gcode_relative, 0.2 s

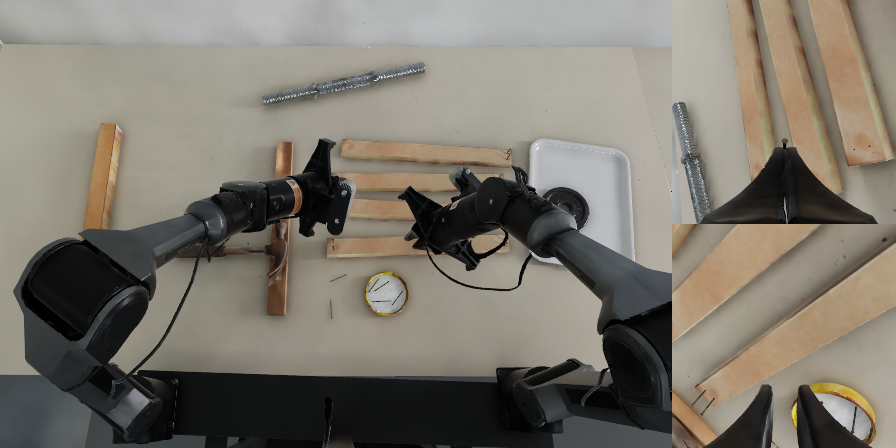R 251 -138 92, 9 37 -92, -64 -69 -34, 14. L 346 -14 109, 44 -61 -66, -69 24 -68, 0. Camera 1 4 851, 34 -1 -94, -2 -100 0

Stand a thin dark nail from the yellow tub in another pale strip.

T1 G91 G1 X-4.2 Y15.6 Z-5.5 A1.4 B4.2 C-2.9 S13.8
T2 G91 G1 X15.3 Y7.6 Z-2.9 A-5.1 B5.5 C3.4 S0.0
